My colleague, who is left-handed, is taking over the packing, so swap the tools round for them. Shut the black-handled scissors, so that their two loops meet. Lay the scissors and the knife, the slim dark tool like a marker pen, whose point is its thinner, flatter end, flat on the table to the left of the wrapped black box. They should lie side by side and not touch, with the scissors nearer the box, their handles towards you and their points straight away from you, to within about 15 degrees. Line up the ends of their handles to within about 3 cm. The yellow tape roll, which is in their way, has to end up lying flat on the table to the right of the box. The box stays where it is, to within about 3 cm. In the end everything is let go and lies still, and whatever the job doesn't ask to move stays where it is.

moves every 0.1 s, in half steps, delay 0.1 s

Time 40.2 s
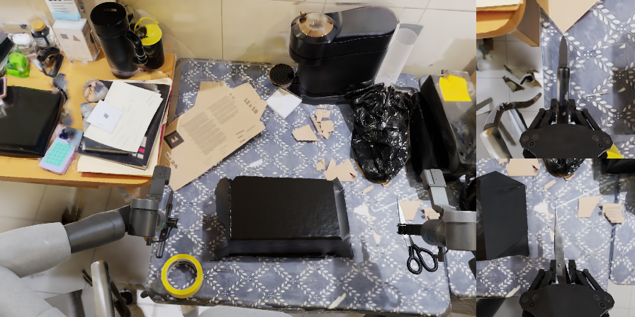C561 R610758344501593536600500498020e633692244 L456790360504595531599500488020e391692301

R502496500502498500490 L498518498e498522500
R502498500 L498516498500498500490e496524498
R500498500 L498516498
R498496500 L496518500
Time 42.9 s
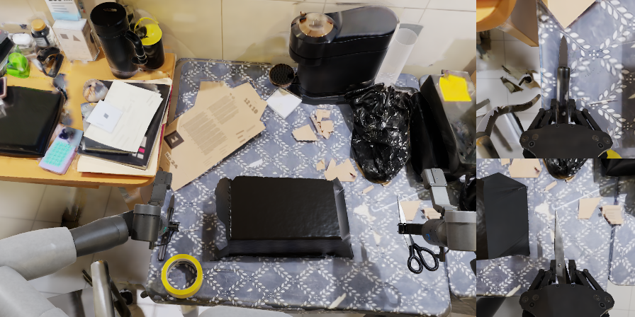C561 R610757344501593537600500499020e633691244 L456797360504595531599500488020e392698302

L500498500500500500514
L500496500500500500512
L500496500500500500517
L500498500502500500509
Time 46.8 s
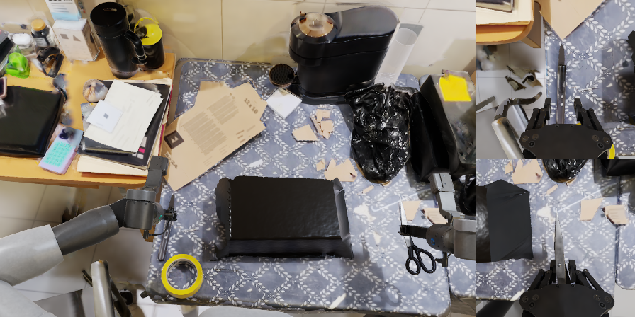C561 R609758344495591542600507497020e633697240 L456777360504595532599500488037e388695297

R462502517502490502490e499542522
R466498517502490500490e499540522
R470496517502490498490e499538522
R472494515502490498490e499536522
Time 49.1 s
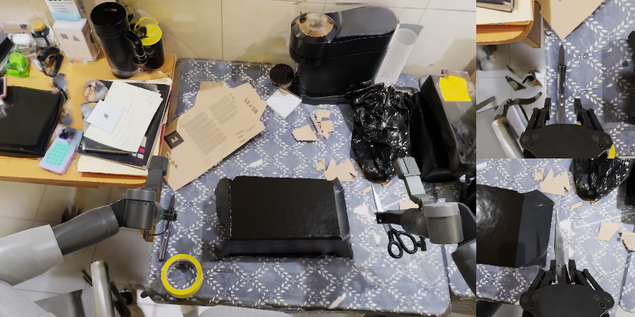C561 R596754352493590543599500516020e633697251 L456777360504595532599500488037e388695297

R522492499502504496490e500494490
R528492497502506496490e500494486
R532490495502506496490e500494482
R536488493502506496490e501494480
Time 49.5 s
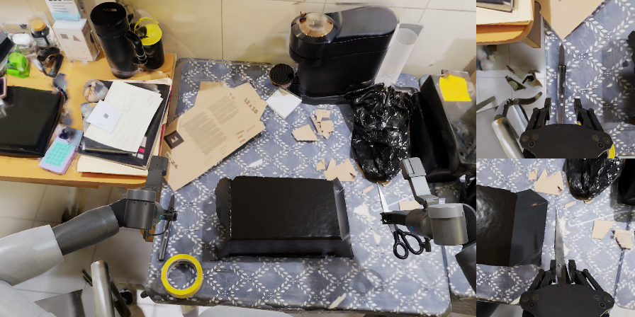C561 R600753351496590544599498513020e633696249 L456777360504595532599500488037e388695297

R538488491502508496490e501494476
R542488491504510498490e501496474
R542488489504510498490e501498470
R542488487504510498490e499502470
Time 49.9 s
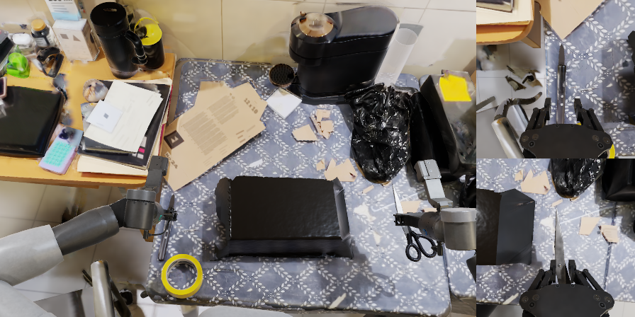C561 R607751350500589546600495508020e633695245 L456777360504595532599500488037e388695297

R540490487504510500490e499506470
R536494487504510502490e499510470
R530496487504510504490e499514472
R524498489506510506490e497520472
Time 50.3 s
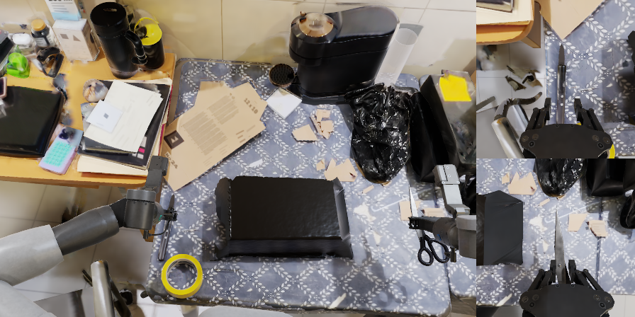C561 R614750347504588548600495501020e633696239 L456777360504595532599500488037e388695297

R516500492506508508490e497528476
R506504496506506510490e496538482
R498504502508504512490e496544488
R486506508508502512490e494548494
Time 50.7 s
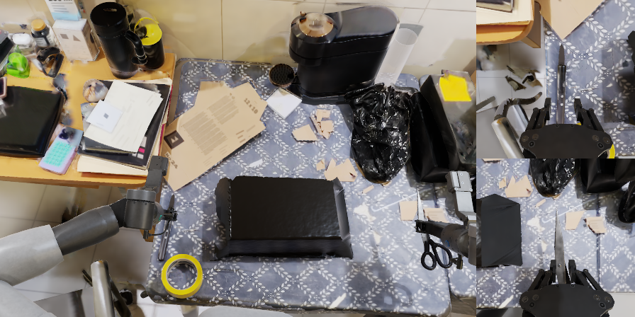C561 R618750345501586551600501495020e632702234 L456777360504595532599500488037e388695297

R472506513508498514490e494546502
R460504519508496514490e494544510
R451502525508494514490e494542518
R439498530508490512490e493542526
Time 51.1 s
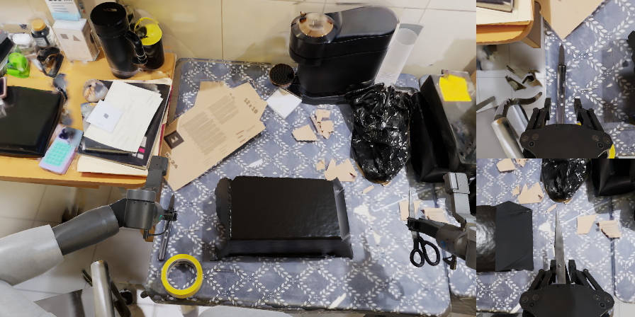C561 R613752347494584555599510496020e631710234 L456777360504595532599500488037e388695297

R429494534510486512490e493540534
R423490536510484510490e493534540
R415484538508482510490e493530548
R409478538508480508490e493524554
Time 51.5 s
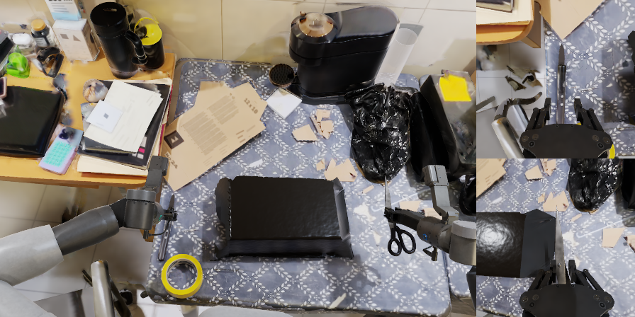C561 R597751354480579558598519508020e630718242 L456777360504595532599500488037e388695297

R409474538510480504490e493516556
R409472534510478502490e493510558
R407468530510476500490e490504560
R409468526508478498490e490498560
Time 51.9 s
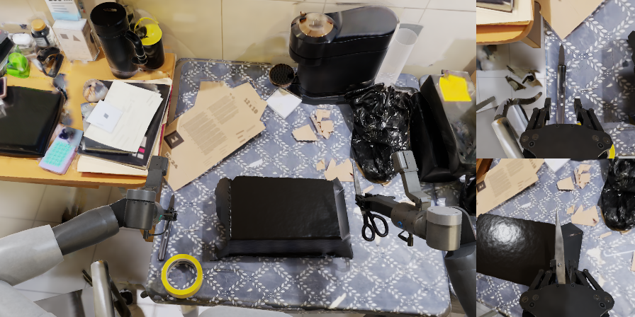C561 R578746361469574559595521524020e628721253 L456777360504595532599500488037e388695297

R413468522508478496490e490490560
R420468516510478492490e491484556
R426468512508478492490e491480552
R430470508508480492490e491478550
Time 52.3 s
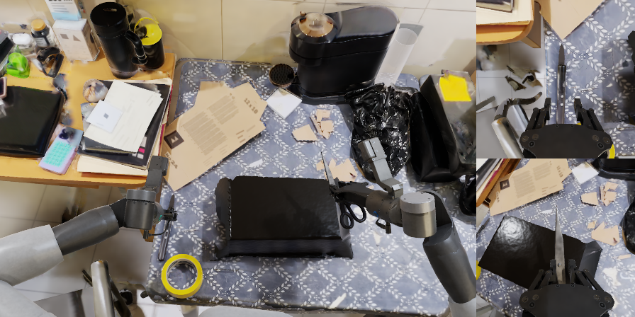C561 R561740365462572558590515540020e626720264 L456777360504595532599500488037e388695297

R442474509508484490490e491476546
R448478507506484490490e491474540
R454480505506486490490e491474536
R464484503504490490490e493476530
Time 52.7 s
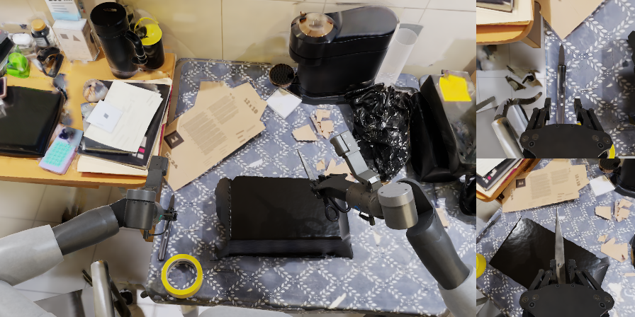C561 R551735366460572557586508550020e625715272 L456777360504595532599500488037e388695297

R472486501504492492490e493480524
R478488501504492494490e496484518
R484492502504494494490e496488512
R490496502e498492508
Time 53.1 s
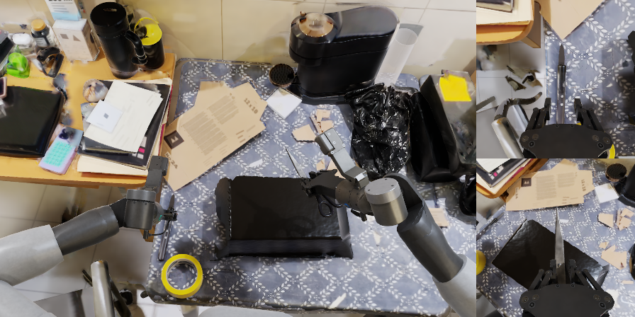C561 R545733367461573556583502556020e623711277 L456777360504595532599500488037e388695297

R494498500e498496504
hold
hold
hold
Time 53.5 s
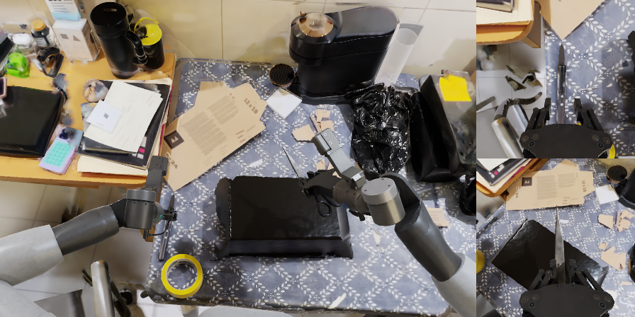C561 R544732367461573557582500557020e623710278 L456777360504595532599500488037e388694297

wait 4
R496506500496496498490 L500498500500504500500
R492512500494494496490 L500496502500508500500
R486528502490492492490 L500490508500514500500
R478540501484488486490e487446534 L502484510500522500500
R472550501480482481490e479424545 L500478514502528500500
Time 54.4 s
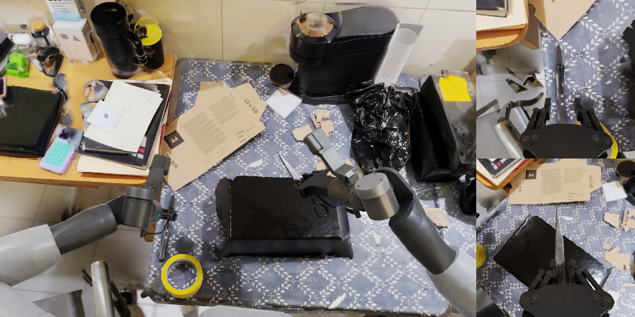C561 R541735367461576552580500560020e622709281 L456776360506595531598500482037e388694296

R472554505481482479490 L500476514502530498500
R474558505479482477490 L500476514502532498500
R472558503479480477490e445426557 L500476516502532500500
R478556505481484479490 L498476514500530500500
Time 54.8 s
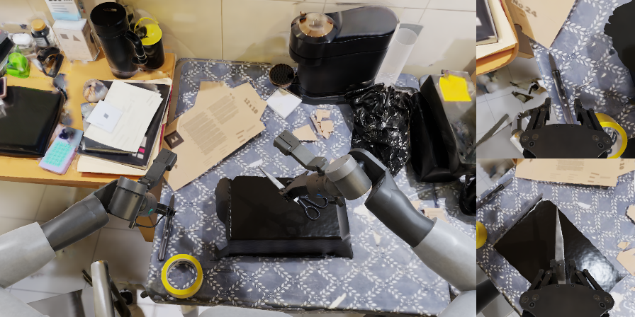C561 R533746366466588534570500571020e615695292 L457772363514594530592499460037e386694294

R482554506484488482490 L500478514500530500500
R490534504490492490490 L498486510502518500500
R494528502494496492490e472468515 L500488506500516500496
R496530504494496494490e472466515 L500490504498520500500
